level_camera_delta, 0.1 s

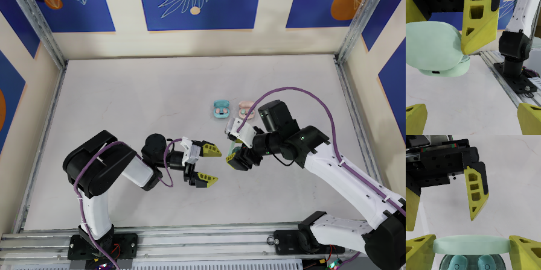R 73 771 402, -68 70 23, 33 1 94, 60. L 28 820 373, 99 0 -17, -17 -1 -99, 73. Camera 959, -1 86 51, 100 2 0

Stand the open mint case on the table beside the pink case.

R520520523497514498495 L500500500500500500501
